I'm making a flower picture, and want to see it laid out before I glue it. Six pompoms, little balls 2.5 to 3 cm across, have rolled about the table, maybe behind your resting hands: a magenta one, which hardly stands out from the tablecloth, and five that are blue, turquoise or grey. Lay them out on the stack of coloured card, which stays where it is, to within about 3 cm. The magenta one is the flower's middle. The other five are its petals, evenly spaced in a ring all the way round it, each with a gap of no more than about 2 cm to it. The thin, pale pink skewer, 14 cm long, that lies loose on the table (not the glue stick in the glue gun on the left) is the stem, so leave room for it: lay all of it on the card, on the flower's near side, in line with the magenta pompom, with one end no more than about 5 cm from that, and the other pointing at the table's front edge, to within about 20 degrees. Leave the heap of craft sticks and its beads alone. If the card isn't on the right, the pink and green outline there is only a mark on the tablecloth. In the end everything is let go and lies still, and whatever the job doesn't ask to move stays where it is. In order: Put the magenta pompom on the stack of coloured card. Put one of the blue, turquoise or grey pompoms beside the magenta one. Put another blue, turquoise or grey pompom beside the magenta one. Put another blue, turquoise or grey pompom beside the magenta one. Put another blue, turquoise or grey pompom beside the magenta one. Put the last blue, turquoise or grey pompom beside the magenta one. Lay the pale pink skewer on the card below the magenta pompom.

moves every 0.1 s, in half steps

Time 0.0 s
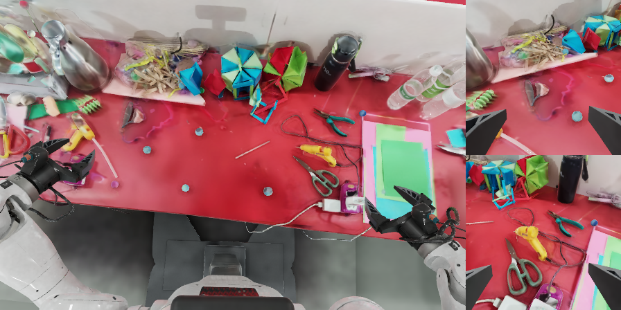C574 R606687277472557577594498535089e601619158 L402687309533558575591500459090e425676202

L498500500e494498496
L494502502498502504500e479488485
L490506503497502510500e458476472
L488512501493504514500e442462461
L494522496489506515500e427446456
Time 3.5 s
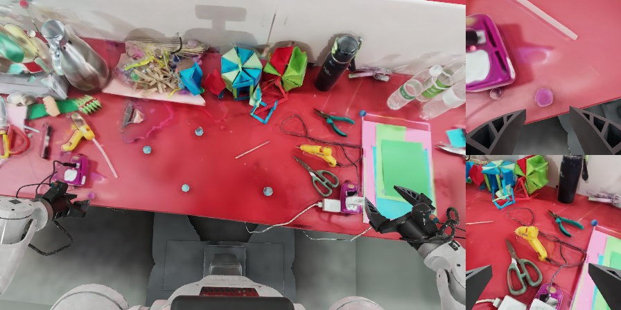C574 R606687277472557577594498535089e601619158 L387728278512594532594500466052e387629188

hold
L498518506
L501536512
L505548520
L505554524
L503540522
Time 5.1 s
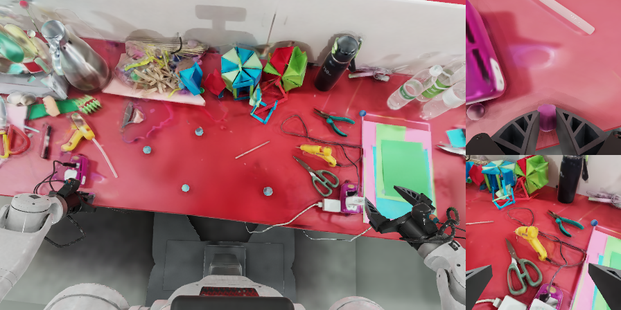C574 R606687277472557577594498535089e601619158 L388741282512594532594500466018e385633196

L500500500500500500489
L500500500500500500491
L500500500500500500492
L500500500500500500495
L500480500500500500495
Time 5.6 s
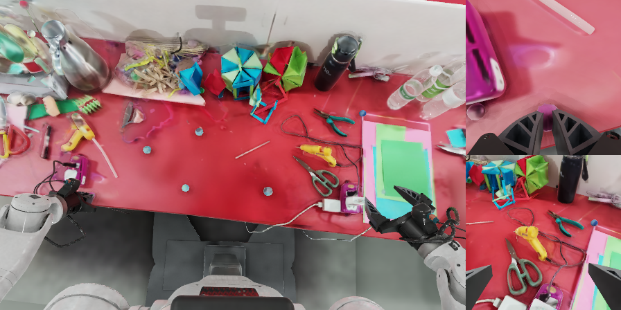C574 R606687277472557577594498535089e601619158 L388741282512594532594500466014e385633195

L500462500500500500504
L520436501500504500500
L538418500500506500500
L583444509502512500500
L617478514500516500500
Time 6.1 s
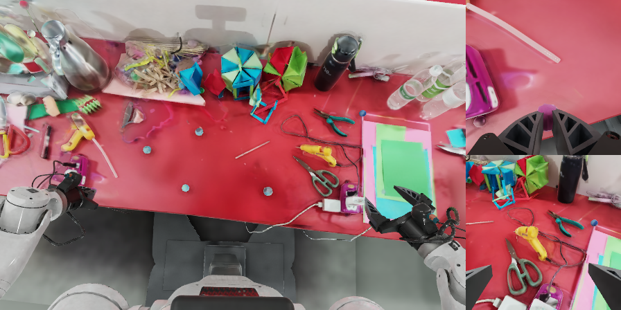C574 R606687277472557577594498535089e601619158 L399727284513594531592501461014e385630193

L639494518500518498500
L640494526502520498500e483500563
L642494526502522498500e481496583
L638494524502522500500
L638492530502522500500
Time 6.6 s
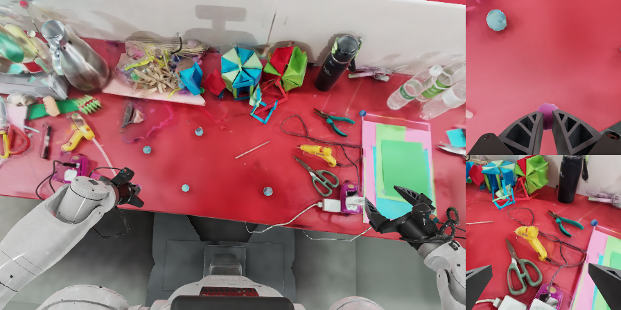C574 R606687277472557577594498535089e601619158 L434728287518595527584500446014e384634208

L642486538504520498500e533590562
L649482546508520496500e529564591
L650486540506520496500
L642486540506520500500
L640486540506520500500
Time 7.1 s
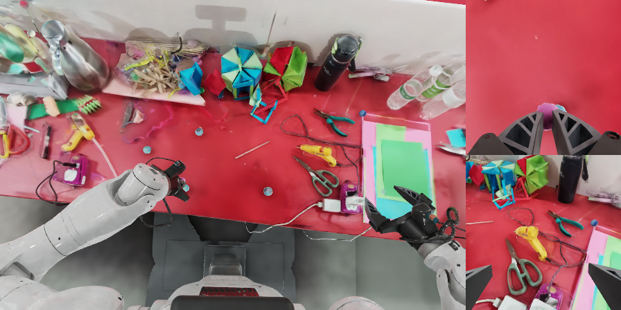C574 R606687277472557577594498535089e601619158 L469727293522594524574499433014e392649231

L640488538504522498500
L640490536504520498500
L612520530504516500500
L585548519502512498500
L542562506e536502540
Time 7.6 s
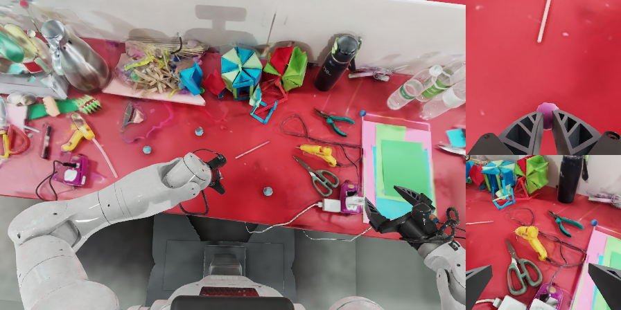C574 R606687277472557577594498535089e601619158 L496733299527594522565499424014e408656251

L518556499e518488533
L498538504
L502524502
L502514500502502502524
L502506498500502500524e503482522
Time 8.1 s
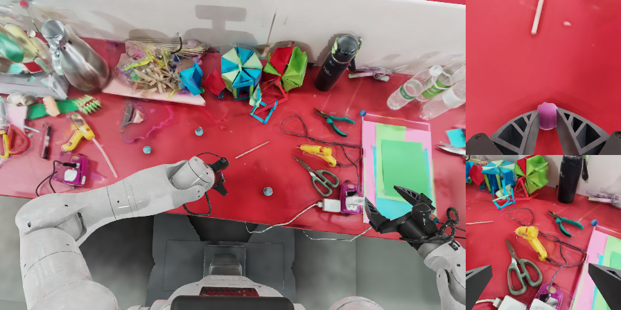C574 R606687277472557577594498535089e601619158 L497741298527594522564499423029e410654255

L504502498500500500515e501480520
L496498508
hold
hold
hold
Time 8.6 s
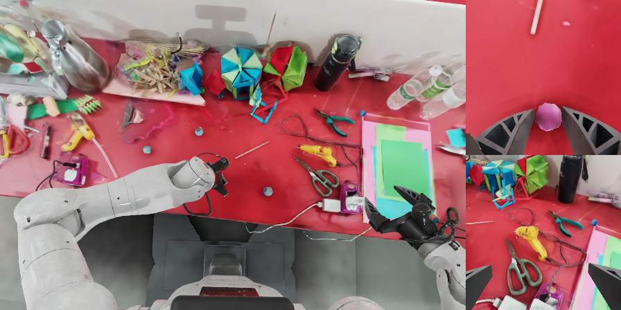C574 R606687277472557577594498535089e601619158 L497741299526594522564500423037e410652257

hold
hold
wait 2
R480508503498498500500 L500482500
R460516506496494498500 L500462500
R425528512492488496495 L484428503502498498500
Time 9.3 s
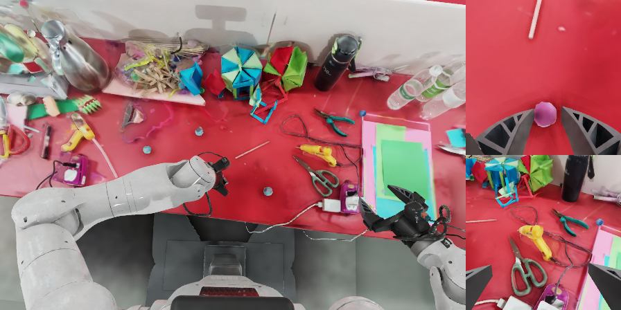C574 R601690278471559575593498537088e602620159 L497736298526594522565500424037e408650257

R403536517490486497495 L468406504e454446501
R377542519488482497492 L424418508506490496500e427428476
R367546521486480495494 L387438514508484496500
R359546522486478495491 L358458508506480498507
R359546522488478495493 L358460508508478496507
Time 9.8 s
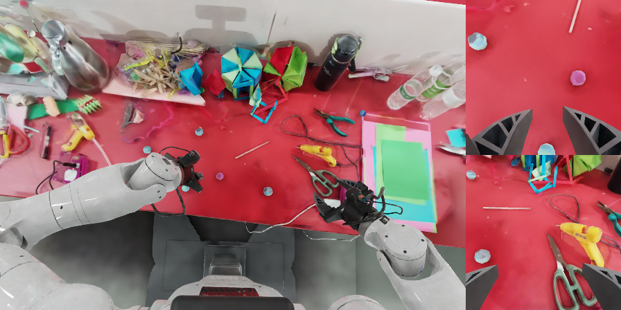C574 R571702283466569563587498550076e613621177 L475719300528591529573499431041e391633245

R359548520488478495491 L356464506508478496507
R359548518486476495494 L356464504508478498500
R361550516486476493492 L354464502508478498505
R371554513485476487494 L356464502508480498500
R361568514483474481491e400442828 L354464502506478500505
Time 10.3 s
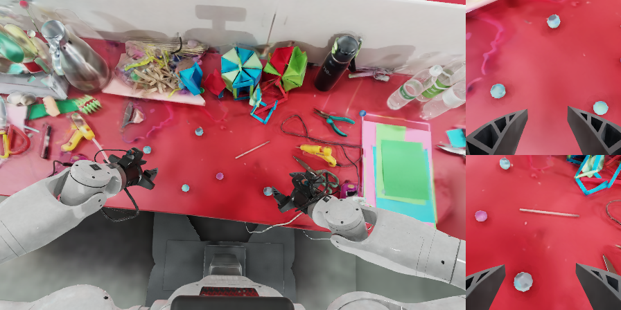C574 R542712289462577551579500561064e621612230 L441710301527588540584499445050e379613221

R329570515483470485494e365508770 L354464504508478500500
R324558514487472491492e362542690 L354462506510478499505
R357544516492478492494 L354464502508478500500
R401534515494484494494 L364468499506480500505e512440461
R423524514496488496500 L372468501506482500500e513446475
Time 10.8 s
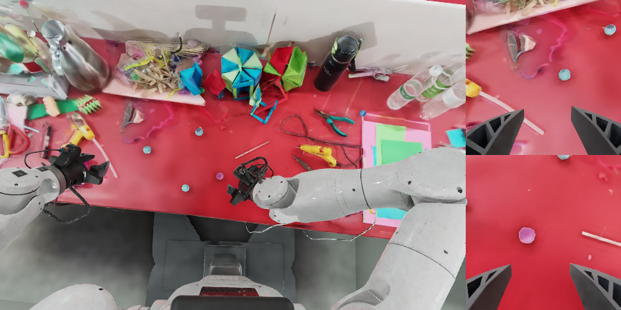C574 R509725293461585535567500574054e594617270 L407700303522583551592499461057e380599206

R446520509496492496500 L397482492502486500500
R456514506498494496500 L418486495502488500500
R478508503 L444486497502492500500
R490502501 L456490498502492502500
L476494499
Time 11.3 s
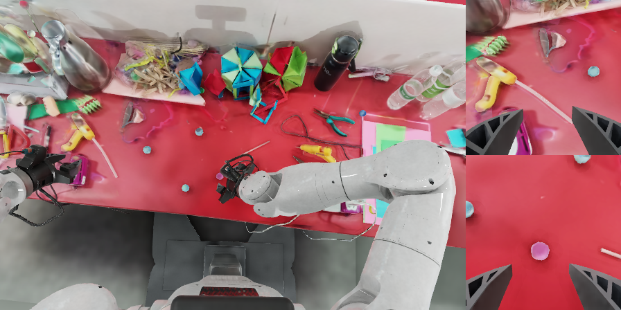C574 R502727294462586533564500577053e586619275 L391697302518582555595500469058e382594203

L490498499
hold
hold
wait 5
R492518508
R485536515
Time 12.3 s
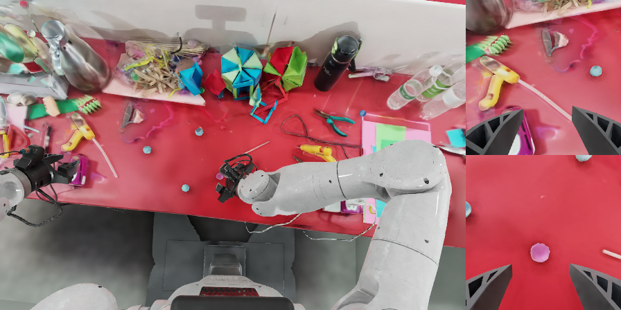C574 R501730295462587532565500576053e584621275 L391697302517582555595500469058e382594203

R477550519
R473556524
R479542519
R485526513
R490512507500498502494
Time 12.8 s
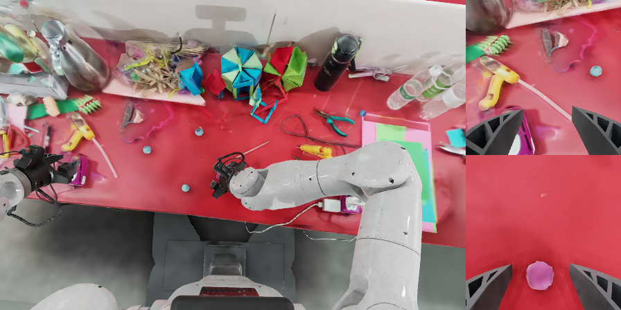C574 R496740299462587532564500577052e577628277 L391697302517582555595500469058e382594203

R496506502500498502494
R500502502500500500488
R500500500500500500488
R500500498500500500488
R500500500500500500488
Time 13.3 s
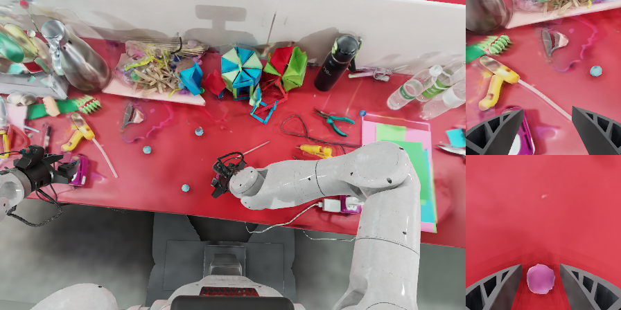C574 R496741300461586532564500577033e577629277 L391697302517582555595500469058e382594203

R500500500500500500488
R500500500500500500488
R500500498500500500488
R500500500500500500488
R500500500500500500490
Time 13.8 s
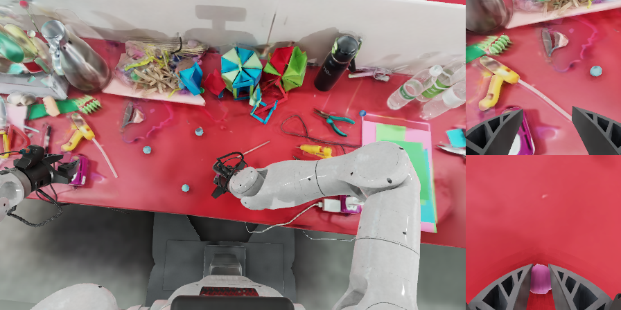C574 R496741300461586532564500577015e577628277 L391697302517582555595500469058e382594203

R500500500500500500492
R500500500500500500495
R500480500500500500495
R500462500500500500504
R516430505500504500500
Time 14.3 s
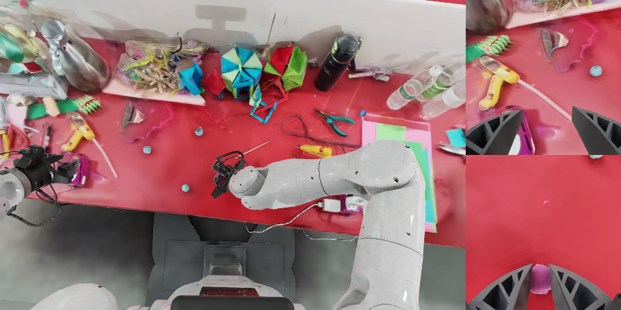C574 R496735299462587532564500577014e580625276 L391697302517582555595500469058e382594203

R532408506
R573420512502512502500
R611442514502522500500
R635460513500524498500
R633462515500524500500e603470414
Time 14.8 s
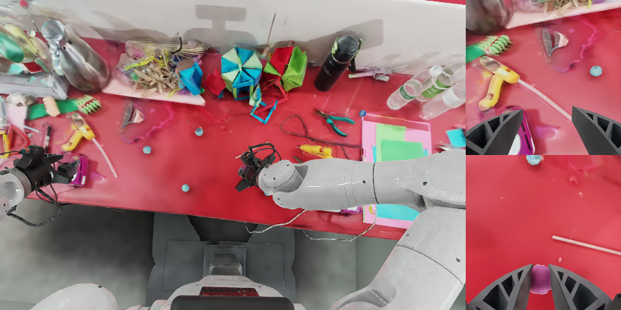C574 R520719302467587537574500567014e600612265 L391697302517582555595500469058e382594203

R635466515500526500500e599478400
R635466515500526502500
R635466515500524500500
R637468514500526500500
R637474514500526502500
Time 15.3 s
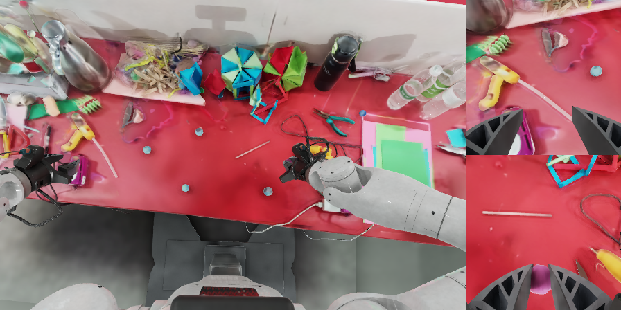C574 R554711305475587543586500550015e619608239 L391697302517582555595500469058e382594203

R639482514500526500500
R641490518502528500500
R639494516502528500500
R641498514500528500500
R641498516500526502500
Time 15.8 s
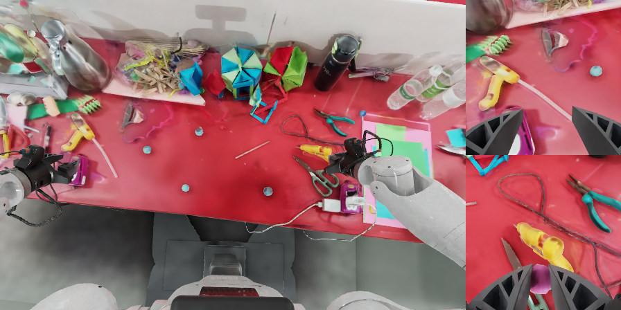C574 R589709309485587547595501530015e625614216 L391697302517582555595500469058e382594203

R643500518502526500500
R643502516502526498500
R639512514500526500500
R641520514500526500500
R637536510500524498500
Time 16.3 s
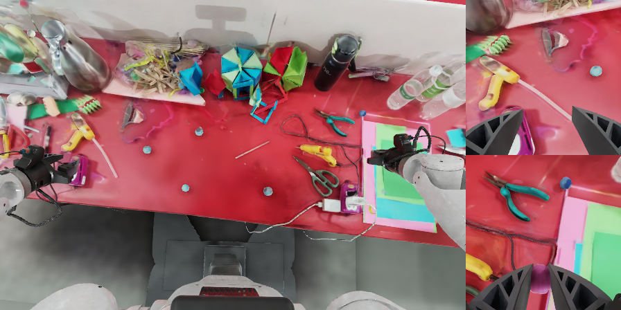C574 R624712313495586551600501508015e625615215 L391697302517582555595500469058e382594203

R633546509500524498500
R631556507498522498500
R629558507496520496500
R598570505496514494500
R570580504498510496500
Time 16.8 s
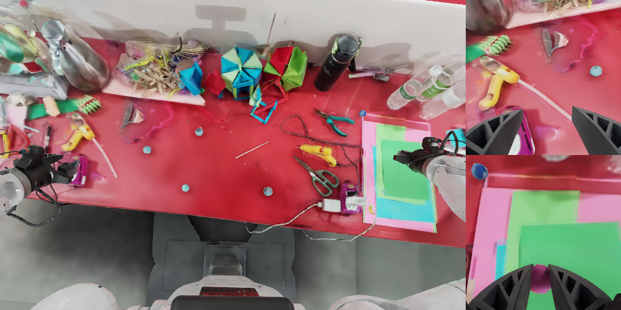C574 R653727316504586551599502490015e621615234 L391697302517582555595500469058e382594203

R534574498
R514562499
R502542500
R500528500
R500512502500500498523
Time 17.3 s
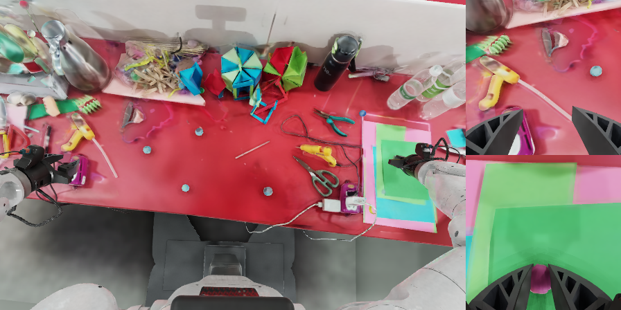C574 R656739315505587550599500489018e616624244 L391697302517582555595500469058e382594203

R498504502500500500523
R500500502500500500515
hold
hold
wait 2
R500480500
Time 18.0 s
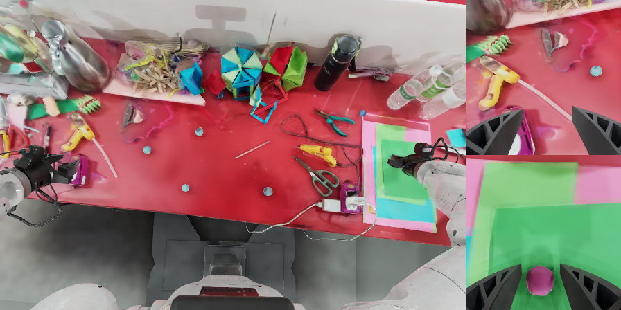C574 R655739316505587550599500489036e616624243 L391697302517582555595500469058e382594203

R500460500
R485434521506506500500
R466422538510508499500
R430450574518512501507
R413486597522518499507
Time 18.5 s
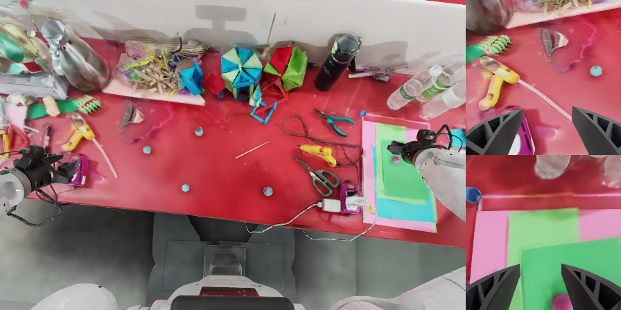C574 R648726326513581557598499480040e619616240 L391697302517582555595500469058e382594203

R399506602520516499508
R405508597520516497505
R422508576516512497506
R433508562512508497500
R458506542508508498500
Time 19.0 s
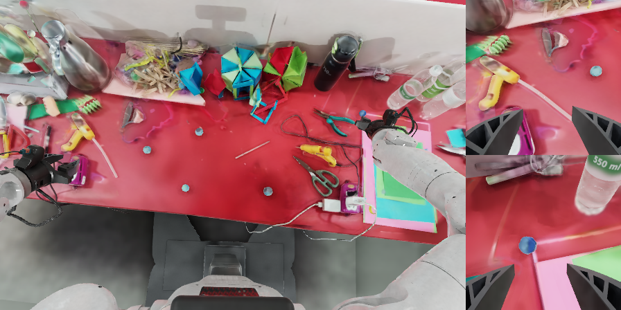C574 R629727347523572566595500467049e612620252 L391697302517582555595500469058e382594203

R470504530504504500500
R489500513
R496498504
hold
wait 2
R505512510
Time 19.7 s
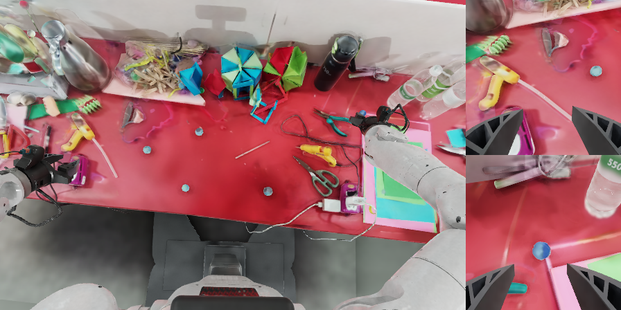C574 R627728350524571566594500466049e609622255 L391697302517582555595500469058e382594203

R509522520
R512538531
R516548543
R514544539
R512534533
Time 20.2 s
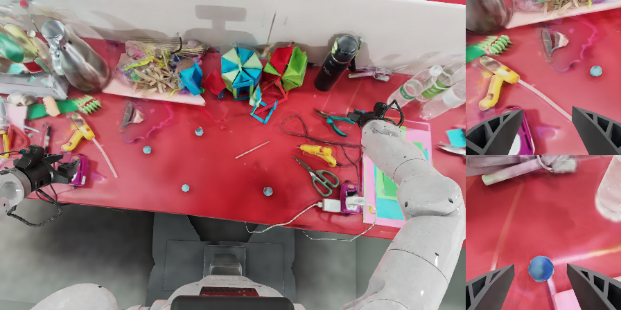C574 R630737358523571566594500466049e600634262 L391697302517582555595500469058e382594203

R509522524
R505516516
R502508508502500500494
R500504502500500500494
R500502500500500500488
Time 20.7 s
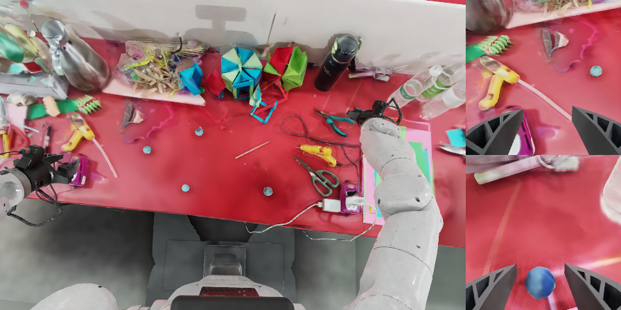C574 R631740361524571567594500466043e593641263 L391697302517582555595500469058e382594203

R498502500500500500488
R498502500500500500488
R498500500500500500488
R498500500500500500488
R500500500500500500488
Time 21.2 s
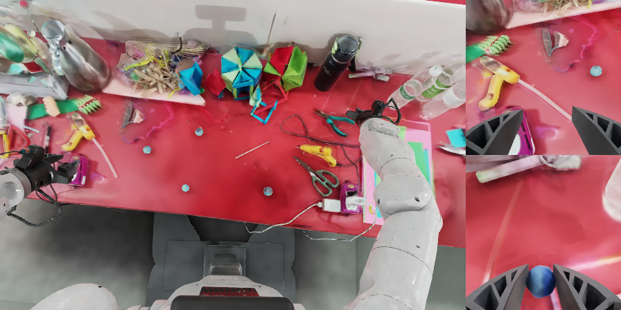C574 R631740361524571567594500466022e593641263 L391697302517582555595500469058e382594203

R502498502500500500488
R502500500500500500488
R498502500500500500494
R498502500500500500494
R498500500500500500494
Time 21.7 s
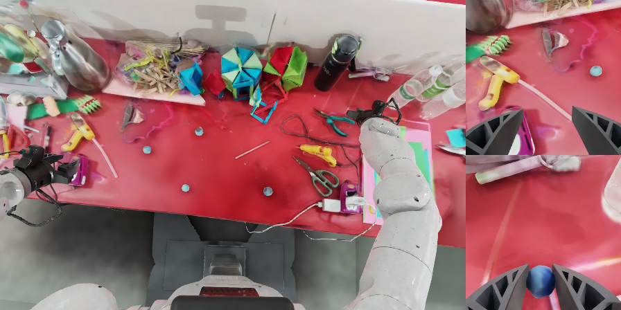C574 R631740361524571567594500466022e593641263 L391697302517582555595500469058e382594203

R500500500500500500504
hold
hold
R500480498
R500460498
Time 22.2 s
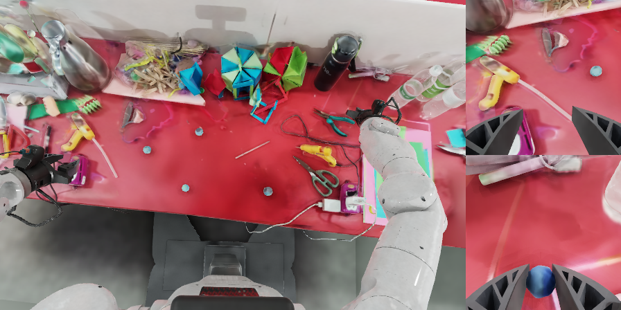C574 R630738361524571567594500466022e596637262 L391697302517582555595500469058e382594203

R519430481496502500500
R530414460492502502500
R558442423486504507500
R576480394480506509500
R589500377478508507500
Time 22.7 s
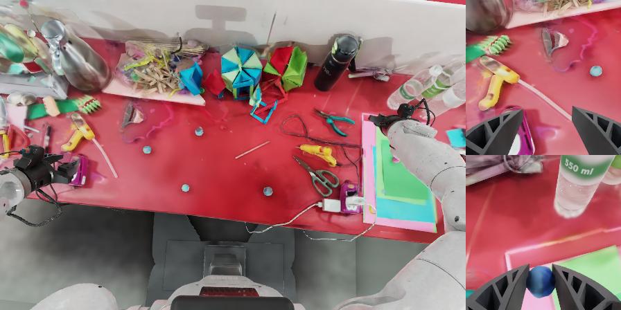C574 R643725344522579557593500463022e611621253 L391697302517582555595500469058e382594203

R588498383480510507500
R573522400482508507500
R560544421486506507500
R535558452490502503500
R519560481
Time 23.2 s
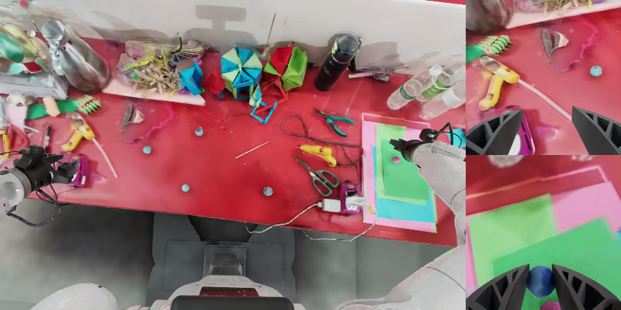C574 R657734324520586546591500459022e615622246 L391697302517582555595500469058e382594203

R500544500
R500530500
R502514502500500500516
R498506500500500500516
R500500500500500500511
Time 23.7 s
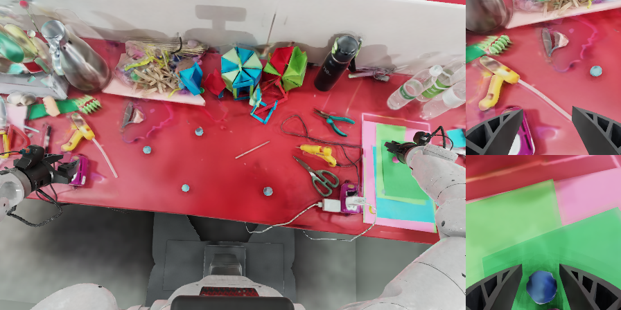C574 R657740324520587546591500459035e613627249 L391697302517582555595500469058e382594203

hold
hold
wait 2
R500480500
R500458500
R484428493500498500500
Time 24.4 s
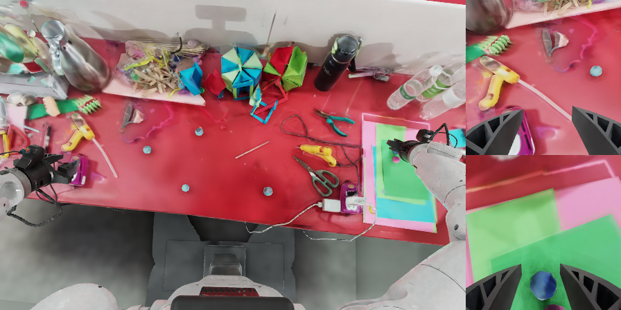C574 R656733324521587545592499460036e615622245 L391697302517582555595500469058e382594203

R465408486500492500500
R420414474500484504500
R390432462498476506500
R369446457496472506506
R369448457496472504506
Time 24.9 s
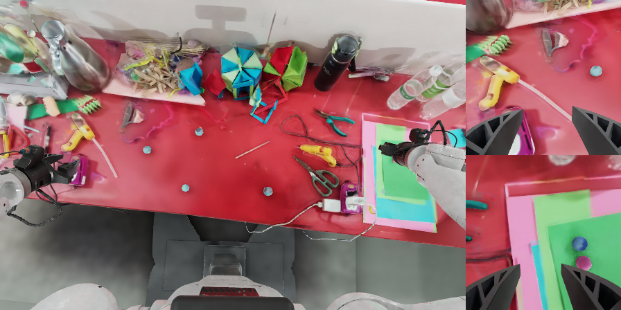C574 R634715315512589545597499478040e624612223 L391697302517582555595500469058e382594203

R363458457496472504506
R364464459498472504500
R363478455498470504505
R363488453496468502500
R361496452494468500505
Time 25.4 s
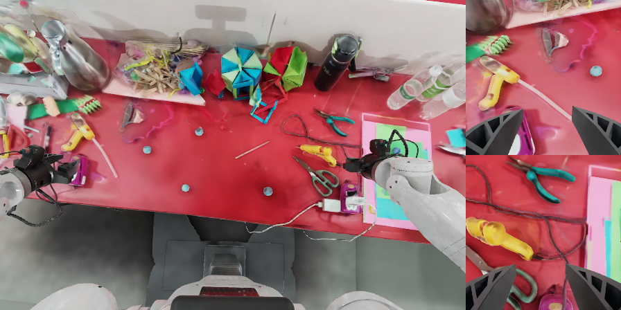C574 R600709304499591542600500504047e625616211 L391697302517582555595500469058e382594203

R361500452496468500500
R361506450494468500500
R363508447494468500500
R365522449494468500505
R367538447492468498505
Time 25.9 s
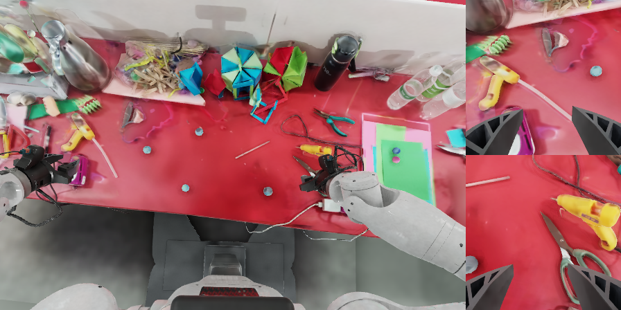C574 R565712292488592537595500530052e623613224 L391697302517582555595500469058e382594203

R379554449492470496505
R391564452494472498500e451510629
R414560461494478498500e453526601
R430550472496482498500
R453534483498488498500
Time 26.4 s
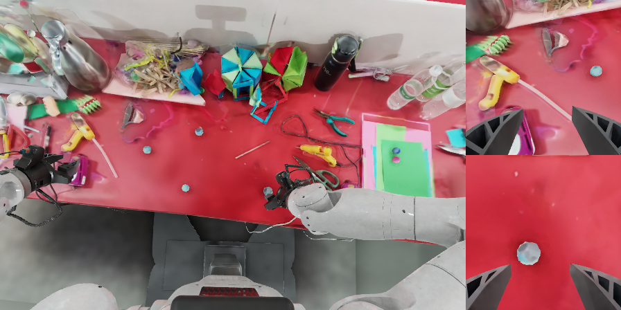C574 R542725283483594530588500548055e613614250 L391697302517582555595500469058e382594203

R469522488498492498500
R486510495
R494504498
hold
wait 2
R498518506
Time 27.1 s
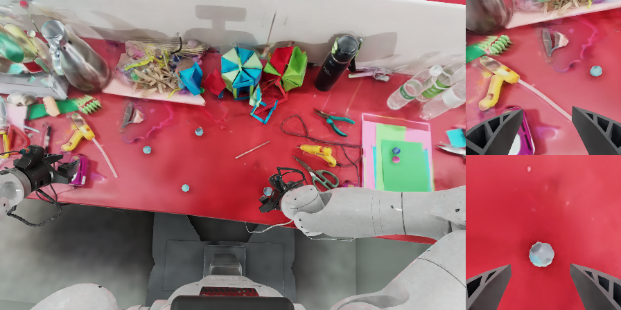C574 R540728282483594529587500550055e610616255 L391697302517582555595500469058e382594203

R495534514
R493548518
R489556521
R493544514
R494528508
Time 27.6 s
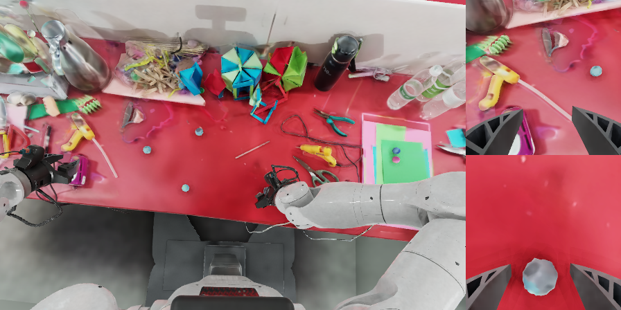C574 R538739286483594529587500550055e605622260 L391697302517582555595500469058e382594203

R496514504502500502494
R496506500500500502494
R500502498500500500488
R500500500500500500488
R500500500500498500488
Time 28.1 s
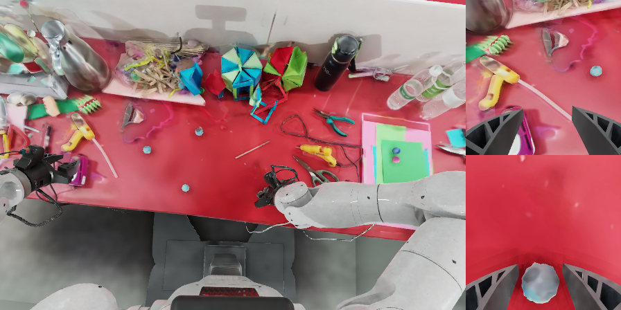C574 R538740286482594530587500550039e604623261 L391697302517582555595500469058e382594203

R500500500500498500488
R500500500500500500488
R500500500500500500488
R500500500500500500488
R500500500500500500488
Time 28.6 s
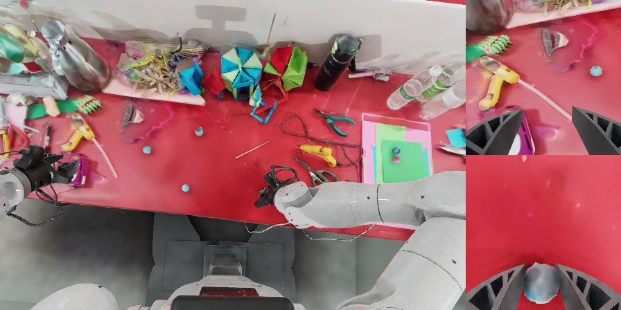C574 R537740286482594530587501550028e604623261 L391697302517582555595500469058e382594203

R500500500500500500494
R500482500500500500494
R500462500500500500494
R512430505500506500504
R525406509500512500500
